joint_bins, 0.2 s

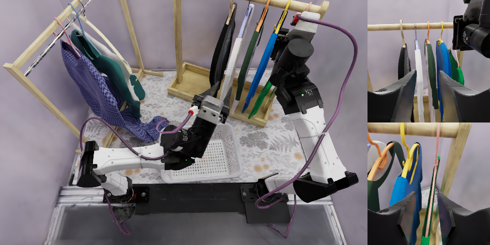R joints 20 74 100 -20 44 -6, 357 -298 518, 91 -40 8, -40 -91 4, 33. L joints -84 85 78 50 -46 35, 177 -70 514, 77 -42 49, -47 -88 -1, 35. Camera -191 30 943, 52 2 -86, 0 -100 -2

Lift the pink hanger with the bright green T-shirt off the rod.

127 130 129 130 129 128 90 128 128 128 128 128 128 96
